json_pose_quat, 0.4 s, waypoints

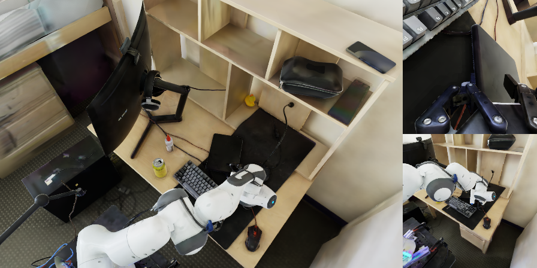R 710 -21 43, 19 84 -51, 61 31 73, 50. Camera 137 -360 1368, 41 38 -83, 68 -73 0
{"arm": {"position": [0.710, -0.021, 0.043], "rotation": [0.082, -0.327, -0.806, -0.487], "gripper": 0.050}}

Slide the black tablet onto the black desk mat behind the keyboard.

{"arm": {"position": [0.693, -0.035, 0.038], "rotation": [0.092, -0.330, -0.819, -0.460]}}
